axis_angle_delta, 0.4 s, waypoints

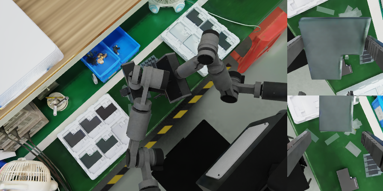R 427 -1 263, 27 38 -88, 91 -40 11, 57. L 470 63 257, 10 -2 -100, 90 -42 10, 66. Camera 268 208 1187, 18 -17 -97, -70 -72 0

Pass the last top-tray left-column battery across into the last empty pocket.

right position: 0.0 -0.1 0.2; rotation: 0.31 -0.95 -0.07 0.2; gripper: 5.6
left position: 0.0 8.2 -12.7; rotation: -0.45 0.33 0.83 16.1; gripper: 5.5
